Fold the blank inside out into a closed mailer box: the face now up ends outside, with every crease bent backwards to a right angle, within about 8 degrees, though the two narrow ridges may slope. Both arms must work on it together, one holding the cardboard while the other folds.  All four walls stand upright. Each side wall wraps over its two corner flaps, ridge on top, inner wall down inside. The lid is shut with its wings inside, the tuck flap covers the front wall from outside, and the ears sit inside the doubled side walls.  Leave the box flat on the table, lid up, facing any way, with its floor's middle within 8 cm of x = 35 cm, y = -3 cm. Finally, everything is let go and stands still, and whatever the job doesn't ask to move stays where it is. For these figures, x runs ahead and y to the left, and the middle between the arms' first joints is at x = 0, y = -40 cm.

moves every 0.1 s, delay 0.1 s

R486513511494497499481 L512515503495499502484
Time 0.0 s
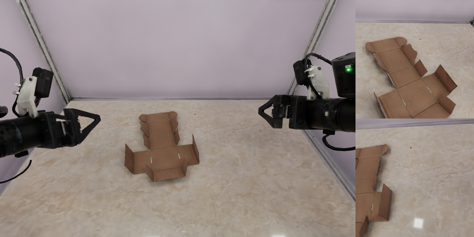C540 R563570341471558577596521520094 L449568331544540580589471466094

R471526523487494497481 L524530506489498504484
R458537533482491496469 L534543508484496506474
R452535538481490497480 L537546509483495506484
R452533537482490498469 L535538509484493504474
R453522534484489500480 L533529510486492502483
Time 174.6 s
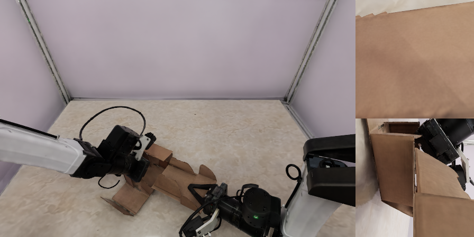C540 R512622320421512560489401505001 L474636347535578552581502442000

L476439508504542499500
L468453515503558500500
L467481513502570502500
L472501502501578503500
L488523488500572501500
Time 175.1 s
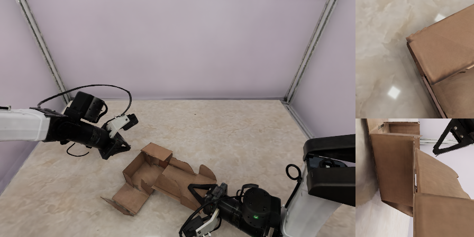C540 R512622320421512560489401505001 L459621355553578533550502413000

L499534481501565498500
L504542479502555496500
L509544480503547495500
L514525484504533494500
L519508489505521494500
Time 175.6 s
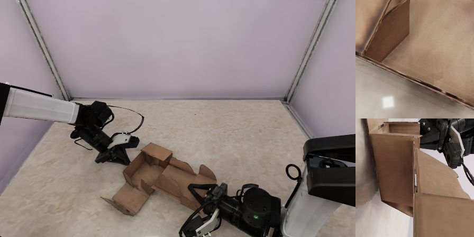C540 R512622320421512560489401505001 L458640352560580489486497401000

L524493488505512495500
L526490488504507496500
L523490490504504497500
L520490492503501497500
L514490495503500497500
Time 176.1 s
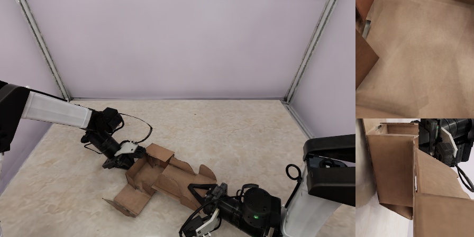C540 R512622320421511560489401505001 L464642347560578482472500404000

L510490497502500498500
L496488505
L484486513
L483467513504509503500
L485448513506517507500
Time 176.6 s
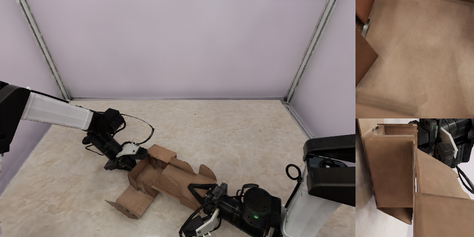C540 R512622320421511560490401505001 L465641347560578482472500404000

L493436508508523510500
L495437495506526513500
L502446477501520514500
L509451468499513513500
L505469470497507511500
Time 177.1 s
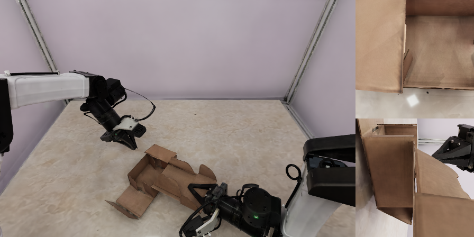C540 R512622320421511560490401505001 L466619353551584480452509412000

L499480480498504508500
L493484492500500505500
L492485498502499504500
L494486501503499503500
L495486502503499502500
